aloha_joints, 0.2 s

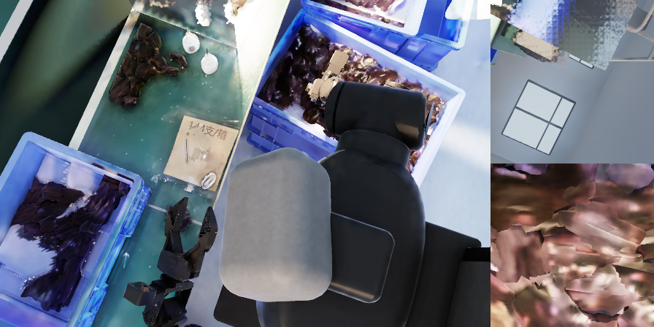R joints 17 -21 -17 -51 -92 4 -33, 54 -586 -280, -5 -34 -94, -99 15 0, 58. L joints 7 38 -31 -109 51 2 -57, 263 -34 202, 3 -97 25, -90 8 42, 63. Camera 129 35 1084, 7 -21 -98, -94 -33 0
[0.119, 0.656, -0.539, -1.896, 0.894, 0.030, -0.999, 0.68, 0.293, -0.361, -0.297, -0.885, -1.611, 0.075, -0.569, 0.62]

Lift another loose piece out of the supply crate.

[0.119, 0.656, -0.539, -1.896, 0.894, 0.030, -0.999, 0.67, 0.303, -0.361, -0.298, -0.896, -1.613, 0.075, -0.572, 0.56]
